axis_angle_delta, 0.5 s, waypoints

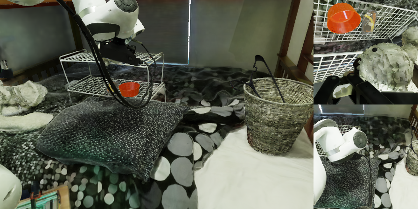R 420 525 395, 1 78 -63, -89 29 34, 74. Camera 240 -366 617, 33 82 -47, 92 -40 -5

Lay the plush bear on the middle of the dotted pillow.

position: -4.2 -11.5 -11.9; rotation: 0.11 -0.17 -0.98 5.0; gripper: 3.4
